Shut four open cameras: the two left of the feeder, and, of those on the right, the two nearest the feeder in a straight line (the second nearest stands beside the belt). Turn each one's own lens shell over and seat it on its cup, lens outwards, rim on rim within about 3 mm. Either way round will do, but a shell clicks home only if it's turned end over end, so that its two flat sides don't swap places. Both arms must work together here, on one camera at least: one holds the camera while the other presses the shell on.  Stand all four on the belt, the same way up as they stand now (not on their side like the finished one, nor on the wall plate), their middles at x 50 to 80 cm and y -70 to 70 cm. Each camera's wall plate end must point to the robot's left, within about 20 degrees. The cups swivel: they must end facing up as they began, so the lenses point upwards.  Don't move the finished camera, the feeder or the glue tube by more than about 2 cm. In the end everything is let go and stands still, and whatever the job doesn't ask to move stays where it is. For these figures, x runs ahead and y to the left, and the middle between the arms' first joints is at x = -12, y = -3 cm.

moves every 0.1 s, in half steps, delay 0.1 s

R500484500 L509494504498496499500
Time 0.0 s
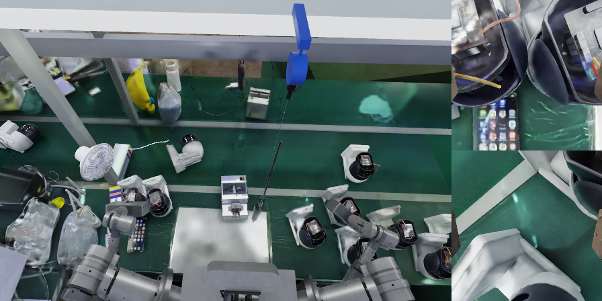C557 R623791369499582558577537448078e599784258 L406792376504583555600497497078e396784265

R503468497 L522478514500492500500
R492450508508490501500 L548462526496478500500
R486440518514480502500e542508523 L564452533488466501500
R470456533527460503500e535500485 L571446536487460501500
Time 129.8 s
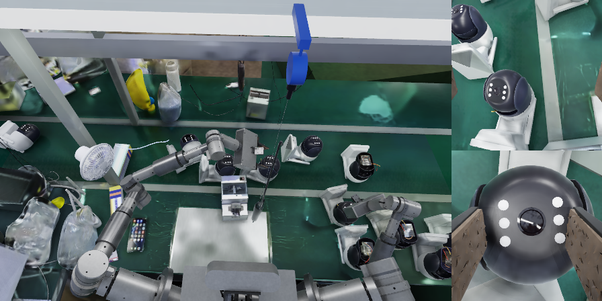C557 R645796372497595531594492533064e633784282 L547748407571569513490527404079e414731368

R499490532505558509500
R497492536506566511500
R496492538505570513500
R498492539505574513500
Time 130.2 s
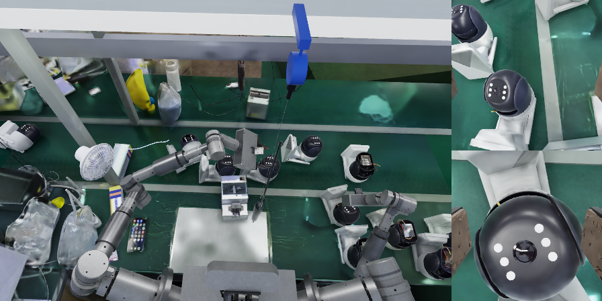C557 R646793379506594534599499484064e625784290 L547748407571569513490527404079e414731368

R497492540505574513500
R495492540505572513500
R495492540506572511500
R496490538506572511500
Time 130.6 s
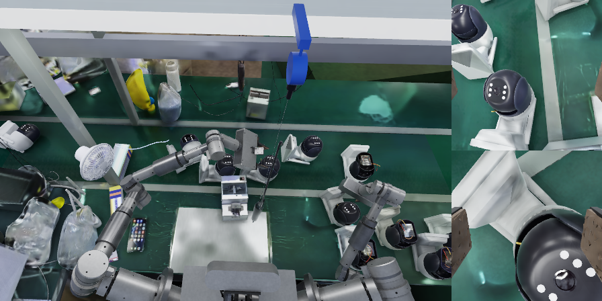C557 R646792387516594531574509433064e614783302 L547748407571569513490527404079e414731368

R496490538505572513500
R497492536505568513500
R498494534504560511500
R498494525503540508500
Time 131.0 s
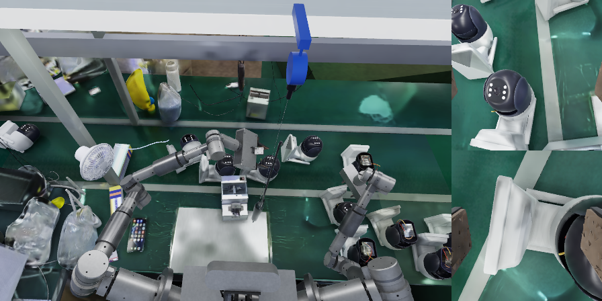C557 R646790394522594525530517406064e606780312 L547748407571569513490527404079e414731368

R498494514502524505500
R499498506501512503500
hold
hold
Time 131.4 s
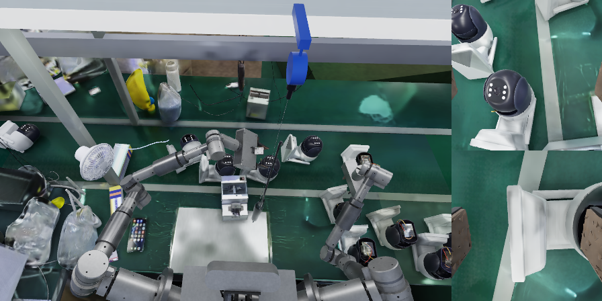C557 R646790396522595523519519404064e603778315 L547748407571569513490527404079e414731368

hold
R494512499501498498500
R489522500
R480546500498494499500
R473564501498492499500
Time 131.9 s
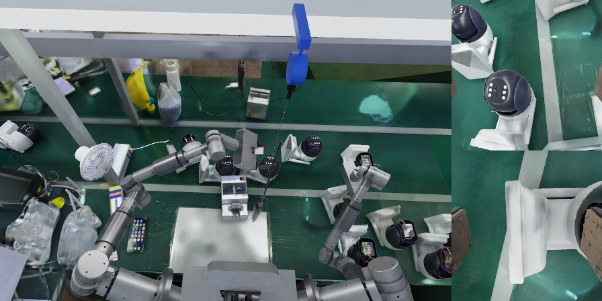C557 R644794396523594524522519404064e602779312 L547748407571569513490527404079e414731368

R479564502
R489554504500496500500
R499548506
R504548506
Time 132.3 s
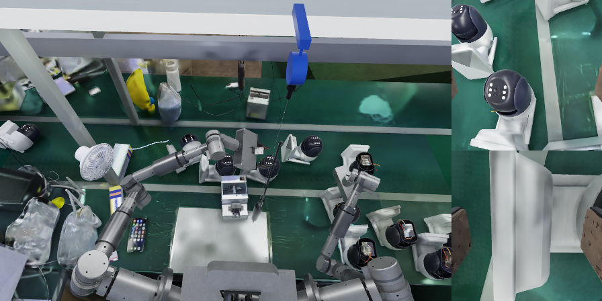C557 R642806397522594524525519405064e599781306 L547748407571569513490527404079e414731368

R504540506
R502530505
R500514504500500500460
R499504502500500500460
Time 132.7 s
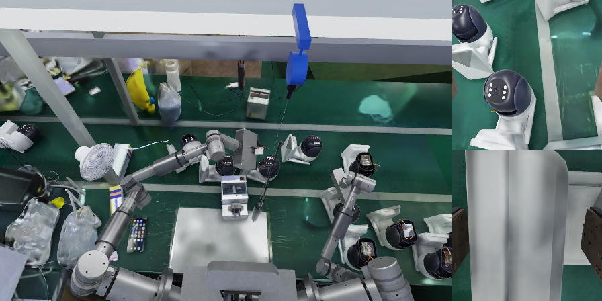C557 R642812399522594524525519405047e599782304 L547748407571569513490527404079e414731368

R500500500500500500460
R500502500500500500461
R500500500500500500461
R500500500500500500461
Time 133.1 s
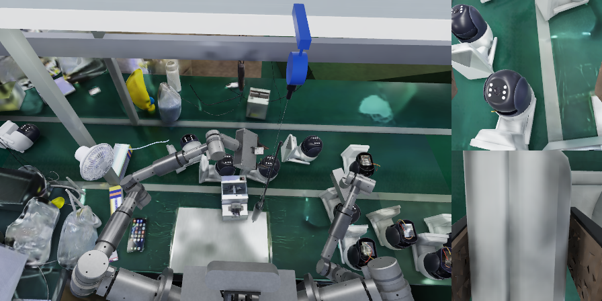C557 R642812399522594525525519405040e599782304 L547748407571569513490527404079e414731368

R500484500
R500468500
R492462514500496500490
R484460530500492500490
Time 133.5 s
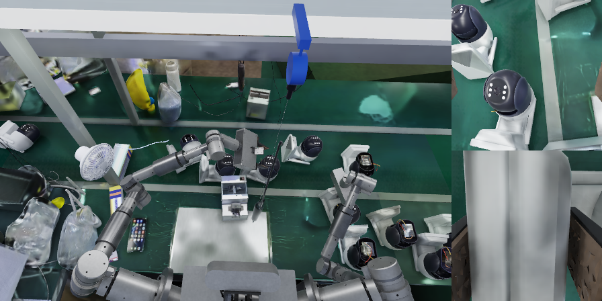C557 R641809399521595524525518405040e599781307 L547748407571569513490527404079e414731368

R463474562500482500490
R447488590500472500490
R436496599502456501490
R434496598502444501490
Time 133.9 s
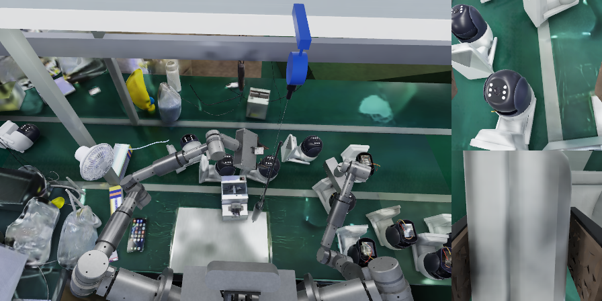C557 R630806415515595527545518413040e601777316 L547748407571569513490527404079e414731368

R447500570500440500490
R458498549500436500490
R467502535500436500490
R468502532500436500490
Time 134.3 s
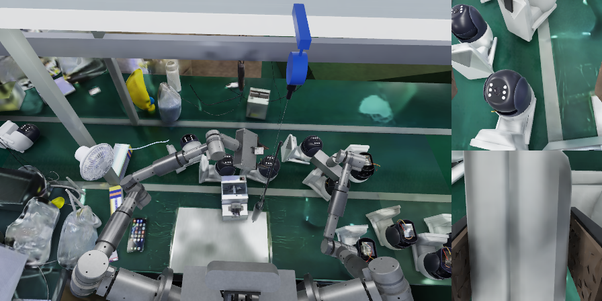C557 R620806426501595531580518443040e606774323 L547748407571569513490527404079e414731368

R470502528500438500490
R470502528500436500490
R473502525500444500490
R477500523502452501490
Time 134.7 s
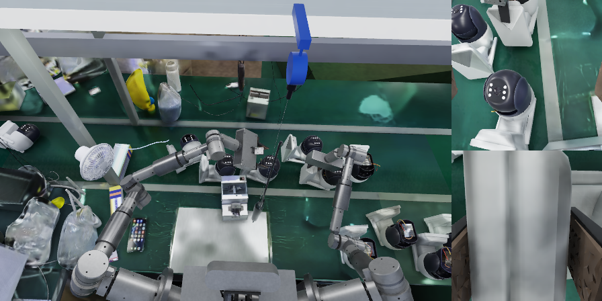C557 R614807432487595527597518484040e612771327 L547748407571569513490527404079e414731368

R487512514502472501490
R497524507500490500490
R499526502
R499522502
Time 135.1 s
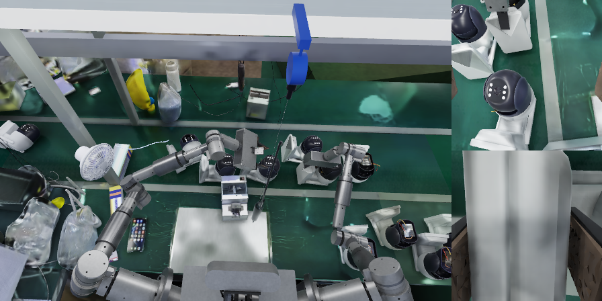C557 R612811433483595526598518497040e614770329 L547748407571569513490527404079e414731368

R500510500
hold
hold
hold
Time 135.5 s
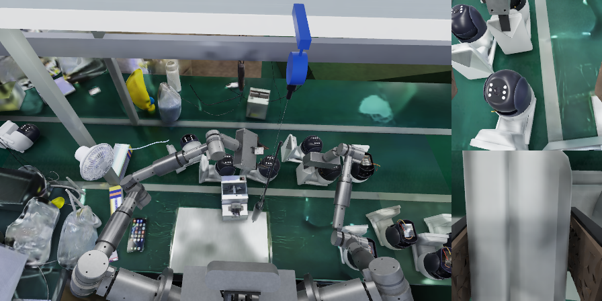C557 R612812434483595526598518496040e614770329 L547748407571569513490527404079e414731368

R499502502
R499504502
R500502500500500500523
R502500501500500500523
R501500503500500500518
hold
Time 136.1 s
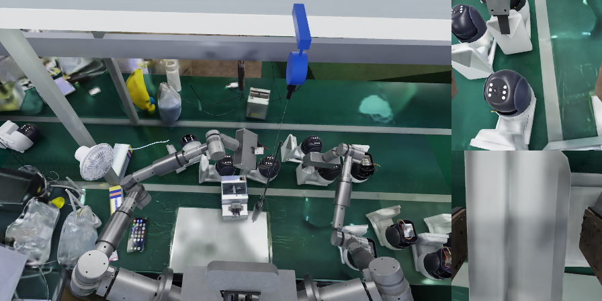C557 R612813434483595526598518498062e614770329 L547748407571569513490527404079e414731368

hold
hold
R503486499
R505472498
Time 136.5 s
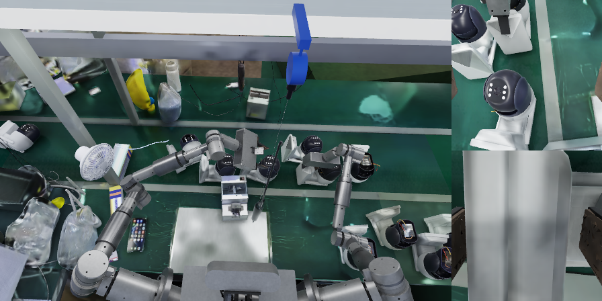C557 R612812434483595526598518498062e615770330 L547748407571569513490527404079e414731368

R513438495
R518408495
R531410499501498498485
R544426500499498497485
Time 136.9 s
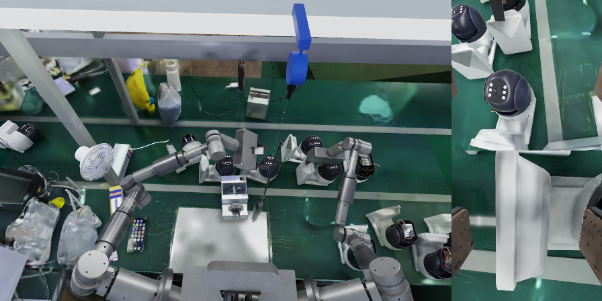C557 R616796433484595526598518498053e618766334 L547748407571569513490527404079e414731368

R570458501491494490493
R589482496486488483500
R598492496485486480500
R599496494485486480500
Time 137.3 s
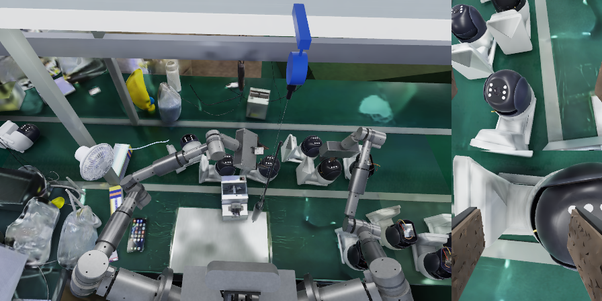C557 R633791432492598517600508505048e627759340 L547748407571569513490527404079e414731368

R571496497489490484500
R545496498493496490500
R522496499495498496500
R506500501
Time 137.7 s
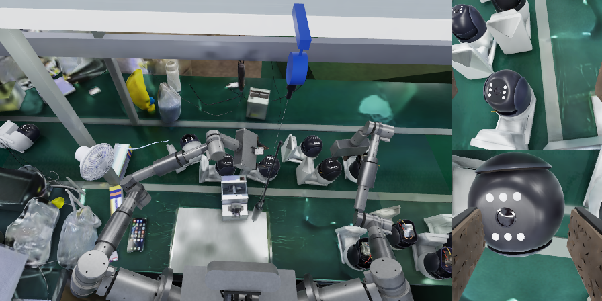C557 R643790432499599511600500510048e633754343 L547748407571569513490527404079e414731368

hold
hold
hold
R504506500495496498460
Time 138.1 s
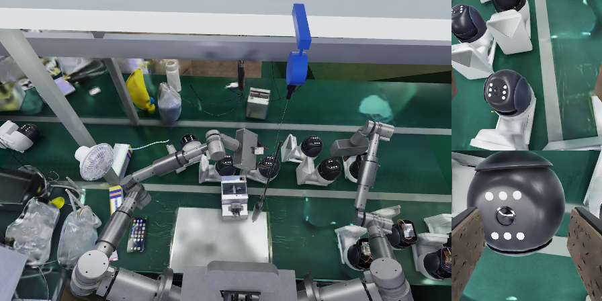C557 R643790432499599510600500510048e633753344 L547748407571569513490527404079e414731368

R507514499490494498460
R508516501487492499477
R508516501486492498500
R505508502492496499500
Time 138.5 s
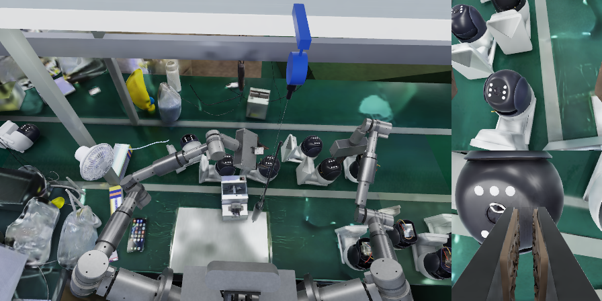C557 R645794431500600501599500515005e634750346 L547748407571569513490527404079e414731368

R505508502
R506514501
R506518501
R506516501
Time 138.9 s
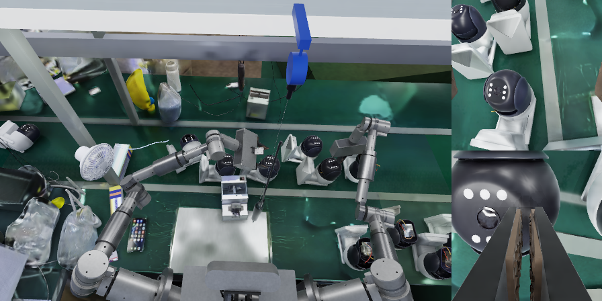C557 R646796432500600501599500516003e634749347 L547748407571569513490527404079e414731368

R504512500
R503512499
R504512500
R506508501
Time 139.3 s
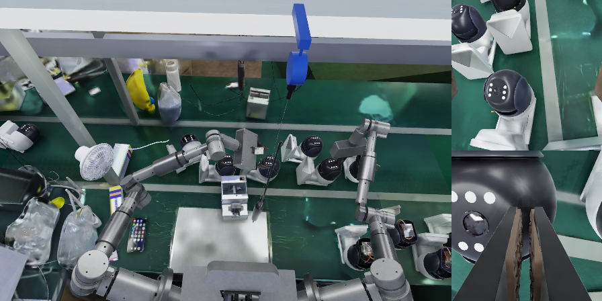C557 R647798432501600500599499516003e634749346 L547748407571569513490527404079e414731368

R508506501
R508508501
R508508501
R508506501
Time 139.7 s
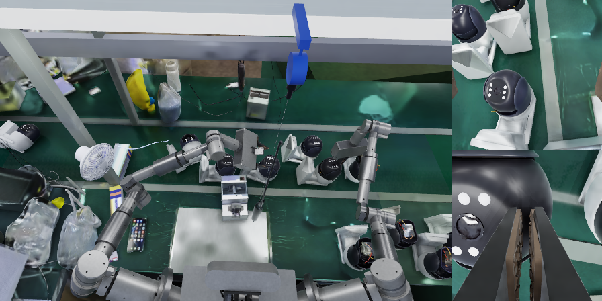C557 R649799433500600501599500516003e635749346 L547748407571569513490527404079e414731368

R504496500
R503486499
R502482501
R500482500
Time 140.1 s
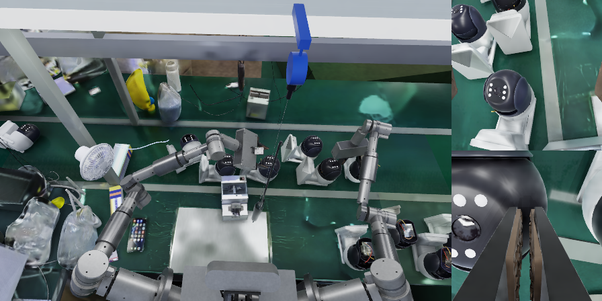C557 R649798433500600500599500516003e635748346 L547748407571569513490527404079e414731368

R500480500
R500484500
R496486498500500500540
R493484497500500500540
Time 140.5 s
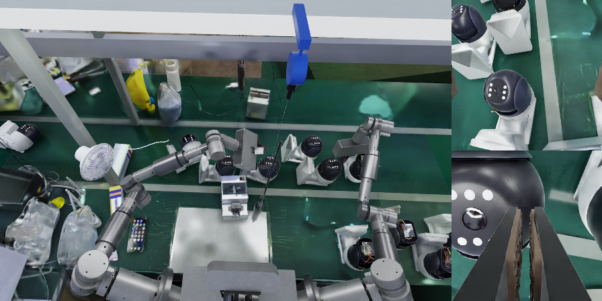C557 R649795432500600500599500516020e635747347 L547748407571569513490527404079e414731368

R491484496500500500540
R491484496500500500520
R493484497500500500507
R493484497
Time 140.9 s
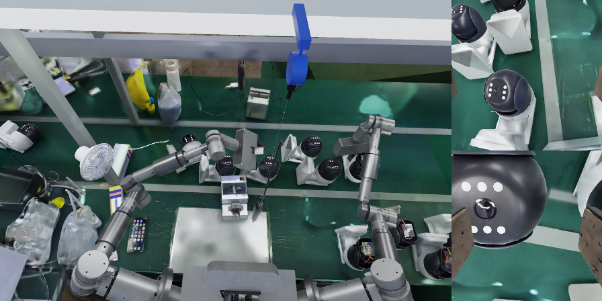C557 R648791432500600501599500516061e635747347 L547748407571569513490527404079e414731368

R491484496
R491484496
R491482496e508496501
R491482496e508496501
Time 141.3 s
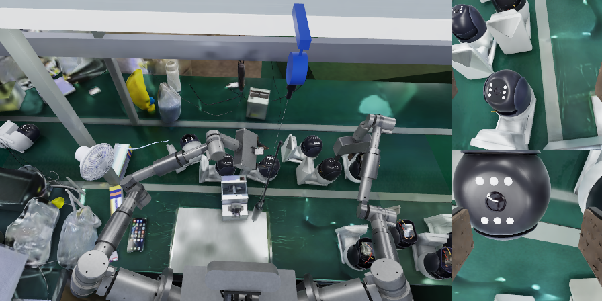C557 R646788431500600500599500516062e635747348 L547748407571569513490527404079e414731368

R493484497
R495488498
R496494498
hold
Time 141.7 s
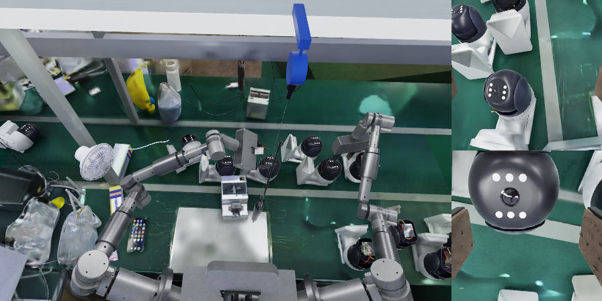C557 R644785430500600500599500517062e635747348 L547748407571569513490527404079e414731368

hold
hold
hold
hold
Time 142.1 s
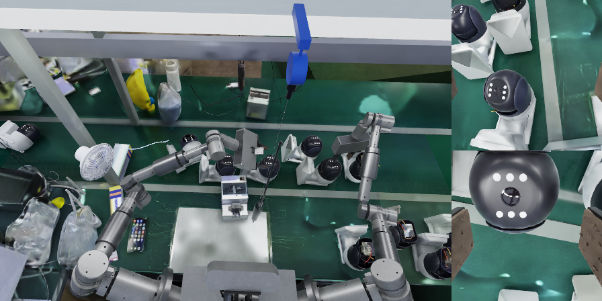C557 R644785430500600500599500516062e635747348 L547748407571569513490527404079e414731368

hold
hold
hold
hold
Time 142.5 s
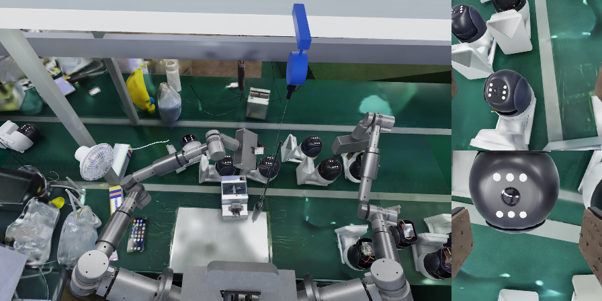C557 R644785430500600500599500516062e635747348 L547748407571569513490527404079e414731368

hold
hold
hold
hold
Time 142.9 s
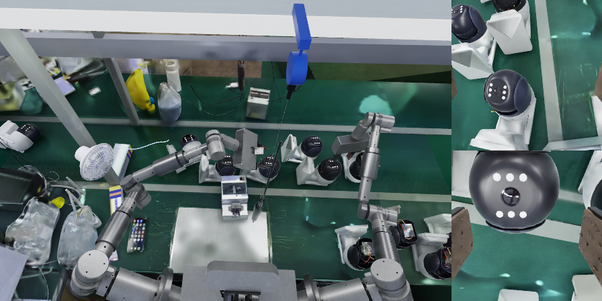C557 R644785430500600500599500516062e635747348 L547748407571569513490527404079e414731368

done
